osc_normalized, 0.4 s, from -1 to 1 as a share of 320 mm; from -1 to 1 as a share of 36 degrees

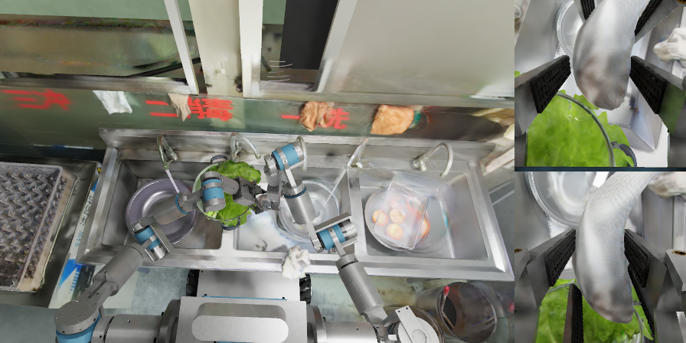R 451 -109 172, 3 -15 -99, -99 16 -5, 49. L 453 -58 168, 12 -49 -86, -97 -23 -1, 63. Camera 70 -18 1277, 42 0 -91, 3 -100 2

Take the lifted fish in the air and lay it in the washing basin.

[0.000, 0.002, 0.001, 0.000, 0.000, 0.000, 0.09, -0.001, -0.002, 0.001, -0.005, 0.001, -0.001, 0.08]
